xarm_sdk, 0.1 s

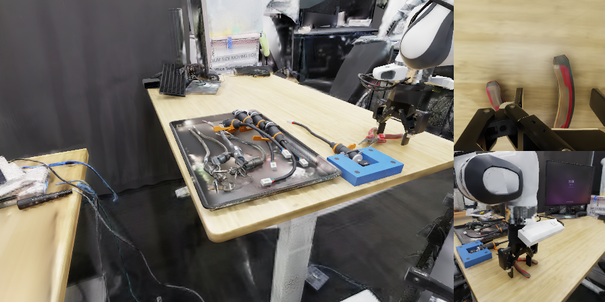R 389 -271 7, 0 0 -100, -95 32 0, 75. Camera 206 534 346, 66 -58 -48, -67 -74 -3
arm.set_servo_cartesian([388.7, -271.0, 7.4, 179.8, 0.2, -108.6])
arm.set_gripper_position(716)

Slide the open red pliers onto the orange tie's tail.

arm.set_servo_cartesian([371.5, -265.5, 16.9, 179.7, 0.1, -108.5])
arm.set_gripper_position(714)
